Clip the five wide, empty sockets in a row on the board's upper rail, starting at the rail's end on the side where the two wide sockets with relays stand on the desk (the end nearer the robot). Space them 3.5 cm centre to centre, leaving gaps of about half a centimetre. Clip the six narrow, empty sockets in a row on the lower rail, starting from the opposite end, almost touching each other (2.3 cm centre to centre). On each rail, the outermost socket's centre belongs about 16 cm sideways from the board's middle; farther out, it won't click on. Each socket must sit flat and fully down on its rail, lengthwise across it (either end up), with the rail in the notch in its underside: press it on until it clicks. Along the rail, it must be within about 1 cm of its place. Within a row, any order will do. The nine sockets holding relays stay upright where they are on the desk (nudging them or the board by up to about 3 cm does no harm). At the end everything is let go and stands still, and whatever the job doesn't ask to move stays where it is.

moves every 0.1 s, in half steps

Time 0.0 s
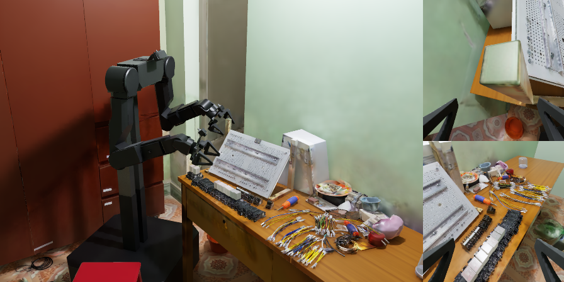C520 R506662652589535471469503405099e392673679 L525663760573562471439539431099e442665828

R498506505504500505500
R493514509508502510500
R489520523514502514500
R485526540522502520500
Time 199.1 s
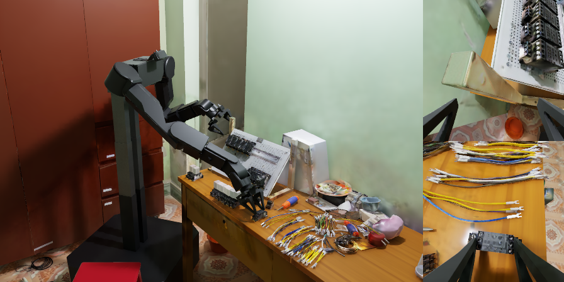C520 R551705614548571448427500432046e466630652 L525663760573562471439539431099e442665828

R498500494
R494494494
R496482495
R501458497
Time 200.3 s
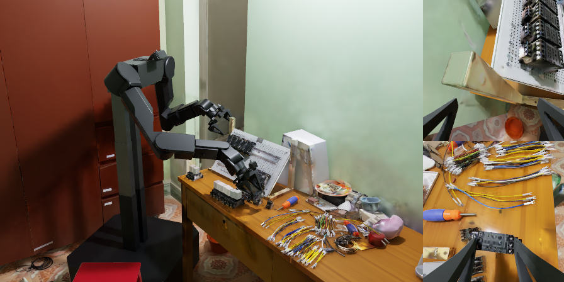C520 R549691630559568456429518432046e451640643 L525663760573562471439539431099e442665828

R495496562512496487490
R496490570515498482490
R493492592518496479490
R491502569515496488490
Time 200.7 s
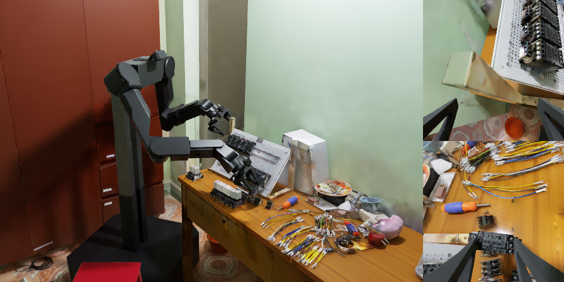C520 R547690640566564461431531434046e445646645 L525663760573562471439539431099e442665828

R493498575516494486490
R494486577517496481490
R484490591520496478490
R488502577514496486490
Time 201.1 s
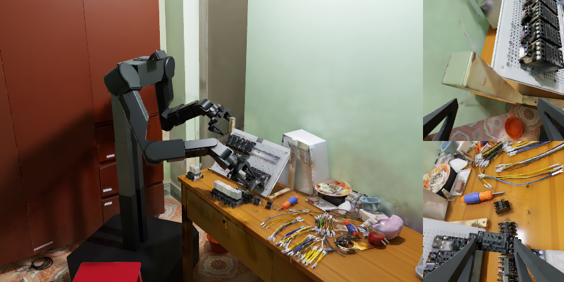C520 R545688652573559467436544437046e439653650 L525663760573562471439539431099e442665828

R486498571514496486490
R484486568517496481490
R477486583520496478490
R467496591522496479490e447552558
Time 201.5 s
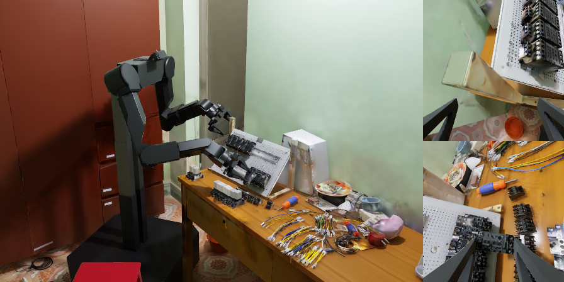C520 R542686661580553471442555439046e433658654 L525663760573562471439539431099e442665828

R467494591524496478490
R469488577520498478490
R475488566517498481490
R480490556515498484490
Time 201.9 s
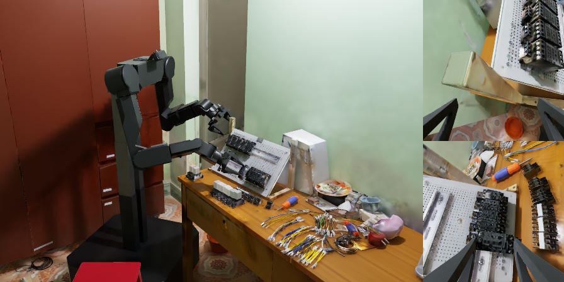C520 R536685675587544479452569446046e423666663 L525663760573562471439539431099e442665828

R484494550512498487490
R488498536510498492490
R500504528507498495490
R510506522505500496490
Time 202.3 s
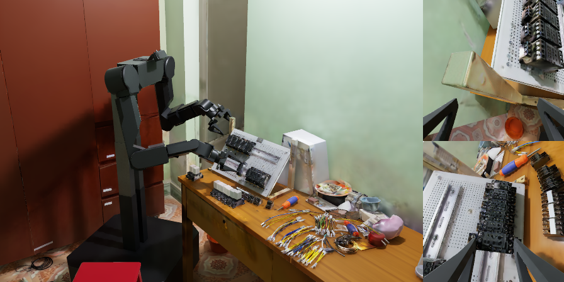C520 R535684682591538483459576449046e420669667 L525663760573562471439539431099e442665828

R512514521
R511518517
R510516509
R512514510
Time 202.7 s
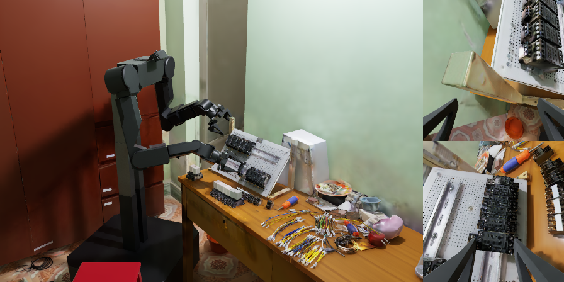C520 R536686683591538483459576450046e420669669 L525663760573562471439539431099e442665828

R512512510
R512508510
R514502508
R515500507
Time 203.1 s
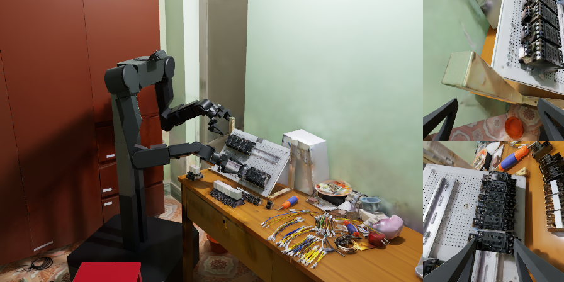C520 R536688684590539483458576450046e421669670 L525663760573562471439539431099e442665828

R515496507
R511496507
R511494507
R509496507
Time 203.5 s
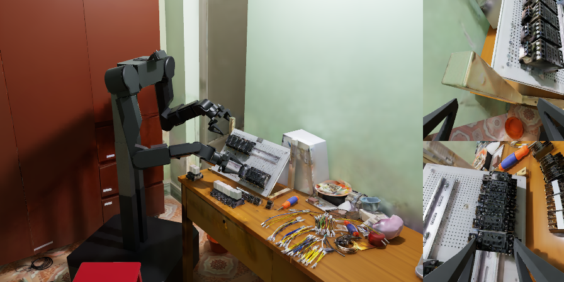C520 R537688684590539483458576450046e421669670 L525663760573562471439539431099e442665828

R509496507
R508496505
R505496502
hold
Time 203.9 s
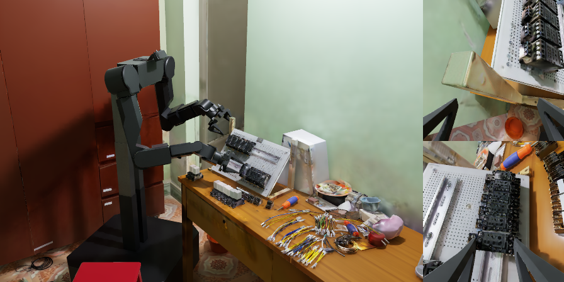C520 R538688685591539483458576450046e422669671 L525663760573562471439539431099e442665828

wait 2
R502502499
R504504501
R506506500
R506506500
R504506499
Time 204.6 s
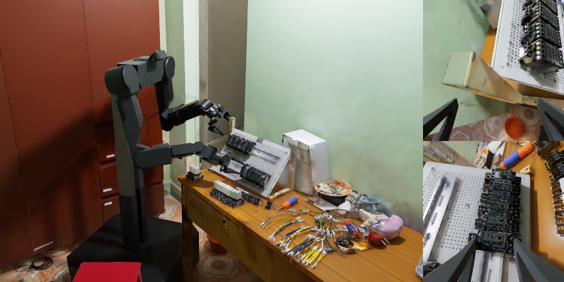C520 R539689685591539483458576450046e423669671 L525663760573562471439539431099e442665828

R503504501
R503504501
R503502501
R504502501
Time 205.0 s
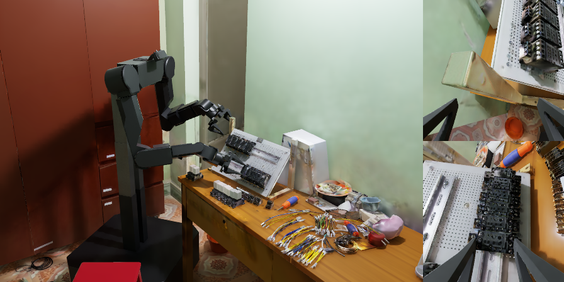C520 R539689685591539483458576451046e424669671 L525663760573562471439539431099e442665828

R504504501
hold
hold
hold
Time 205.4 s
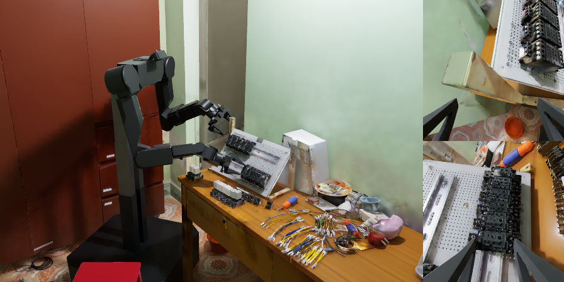C520 R540690685591539483458576451046e424669671 L525663760573562471439539431099e442665828

hold
R500498500
R499500503501500497490
R499500504
R499506504
R498508507
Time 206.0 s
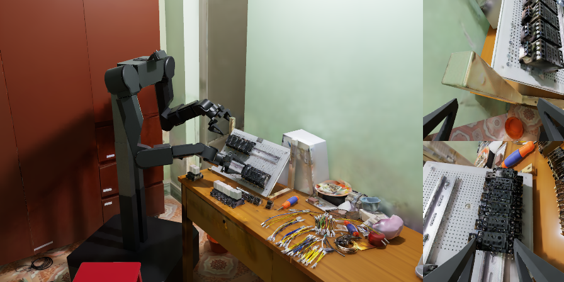C520 R540690686591538483459577451046e424669672 L525663760573562471439539431099e442665828

R498508507
R499506509
R500506511
R502506510
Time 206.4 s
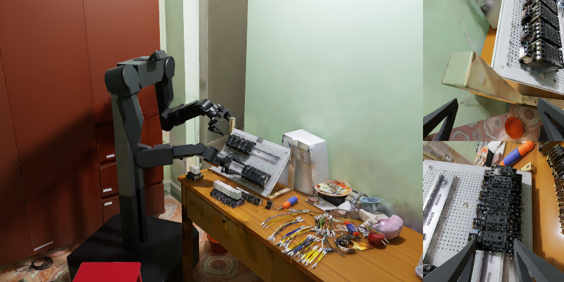C520 R540690686591538483459577451046e424669672 L525663760573562471439539431099e442665828

R502508510
R501508508
R500512506
R500508506
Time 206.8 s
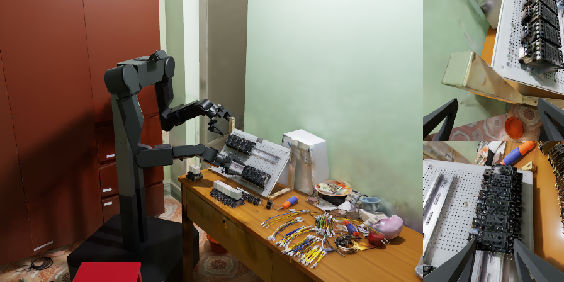C520 R541691686591537483460577451046e424669672 L525663760573562471439539431099e442665828

R498508507
R498506505
R496504506
R496506506
R498504505
R496504506
R498504505
R497504503
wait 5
R500500500501500502526
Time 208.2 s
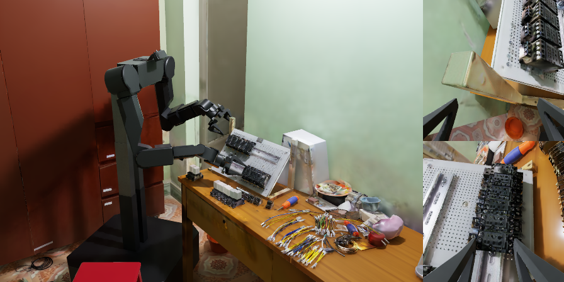C520 R541691686591537483460577451046e425669673 L525663760573562471439539431099e442665828

R500500500500500500526
R502498499499500498520
R501500496
R499502496
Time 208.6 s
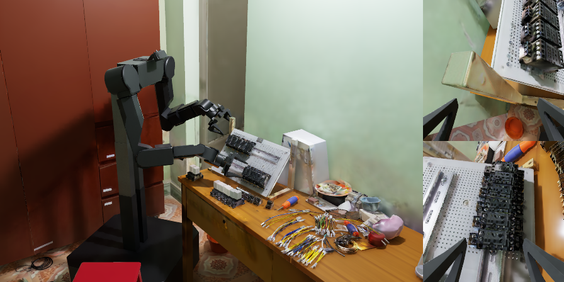C520 R541691687591537484460577451070e425669673 L525663760573562471439539431099e442665828

R499502496
R499502496
R495496493
R490490491
R484474485
R477462478
R468456476
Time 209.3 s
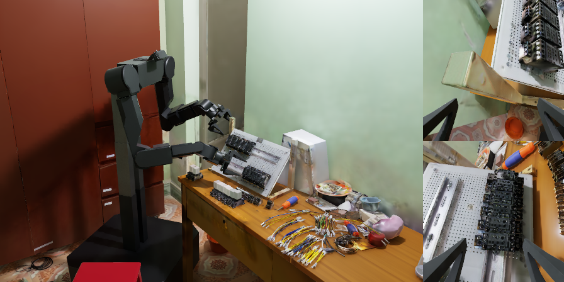C520 R539687685591538484459577451070e423669670 L525663760573562471439539431099e442665828

R462456478
R452450475
R444446474
R449454478
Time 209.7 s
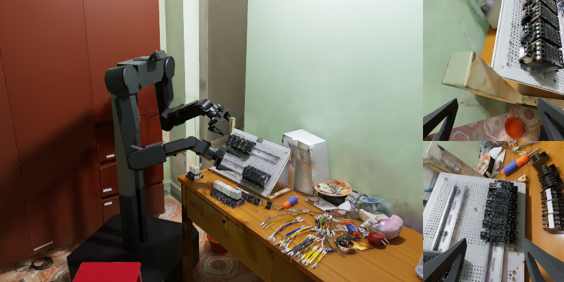C520 R530680682591539484459577451070e417669667 L525663760573562471439539431099e442665828

R462464484
R479478490
R490488491
R492498490
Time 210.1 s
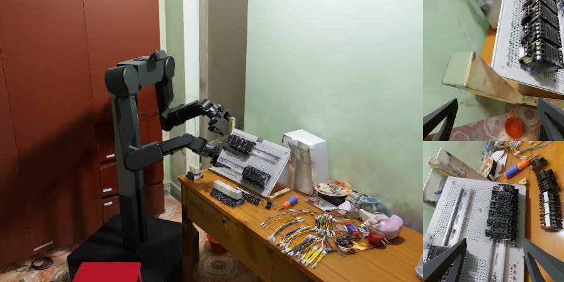C520 R527676681591537485460578451070e414669665 L525663760573562471439539431099e442665828

R492500490
R492500490
R494500489
R495500491
R499498496
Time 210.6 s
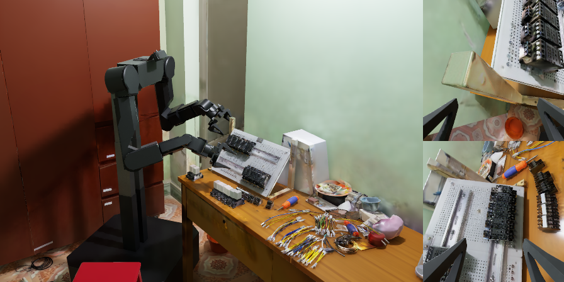C520 R527676680591537484460578451070e413669665 L525663760573562471439539431099e442665828

hold
hold
hold
hold
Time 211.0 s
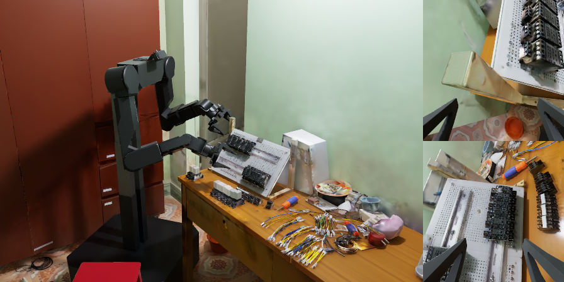C520 R527676680591537484460577451070e413669665 L525663760573562471439539431099e442665828

hold
hold
hold
hold
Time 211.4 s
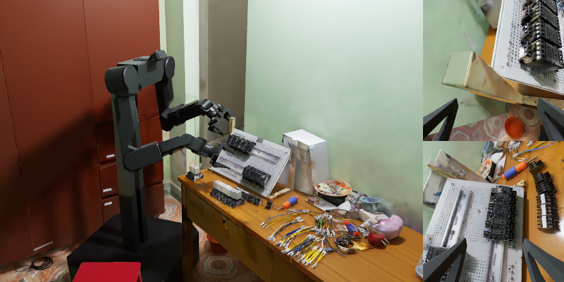C520 R527676680591537484460577451070e413669665 L525663760573562471439539431099e442665828

hold
hold
hold
hold
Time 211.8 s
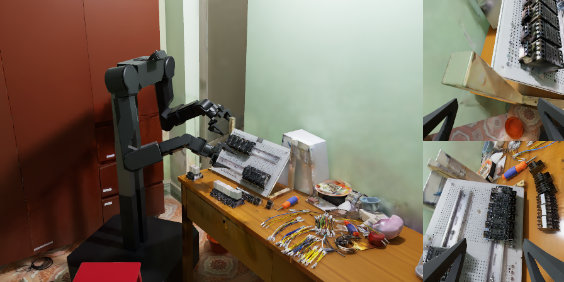C520 R527676680591537484460577451070e413669665 L525663760573562471439539431099e442665828

done
